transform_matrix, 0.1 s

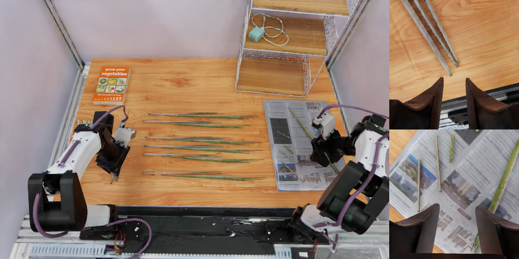R 244 -393 97, 43 42 -80, 68 -73 -2, 46. L 189 316 52, 8 -6 -100, -41 -91 2, 23. Camera -168 8 960, 50 2 -86, 2 -100 -2
right matrix: 0.595 0.680 0.429 0.244 0.532 -0.733 0.423 -0.393 0.602 -0.023 -0.798 0.097; gripper: 0.046
left matrix: 0.911 -0.406 0.077 0.189 -0.403 -0.914 -0.056 0.316 0.093 0.020 -0.995 0.052; gripper: 0.023

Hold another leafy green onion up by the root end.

right matrix: 0.508 0.763 0.400 0.232 0.550 -0.644 0.532 -0.340 0.664 -0.050 -0.746 0.097
left matrix: 0.830 -0.547 0.105 0.195 -0.540 -0.837 -0.088 0.299 0.136 0.016 -0.991 0.066; gripper: 0.024
